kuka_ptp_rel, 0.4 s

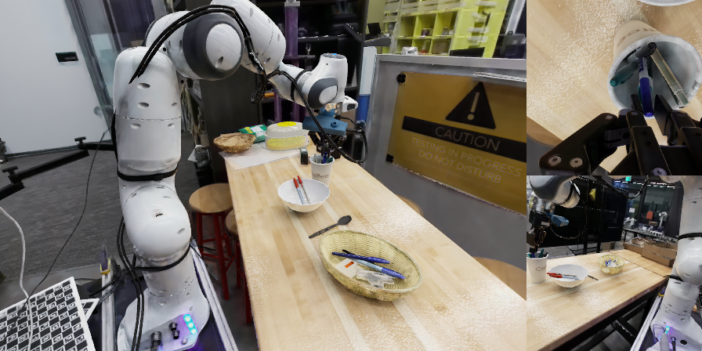R joints 3 11 12 -112 8 133 -24, 616 192 152, 14 19 -97, -56 83 8, 20. Camera 3 -513 543, 39 80 -46, 88 -47 -6

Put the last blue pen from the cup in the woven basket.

PTP_REL {A1 0.15, A2 -0.22, A3 -0.07, A4 -0.44, A5 -0.01, A6 0.56, A7 0.08}
GRIP(0.0)
